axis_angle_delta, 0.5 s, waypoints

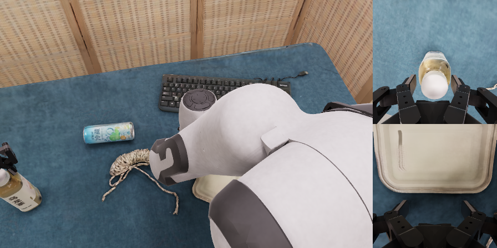R 485 -129 19, 0 -1 -100, -79 61 0, 85. L 482 360 176, 0 0 -100, 36 -93 0, 56. Camera 115 -21 879, 51 -11 -86, -21 -98 0

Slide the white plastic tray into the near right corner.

right position: -0.4 -0.7 -1.0; rotation: 0.59 -0.71 -0.38 0.1; gripper: 8.5
left position: -0.1 -0.5 3.0; rotation: -0.65 -0.76 0.08 0.2; gripper: 8.5
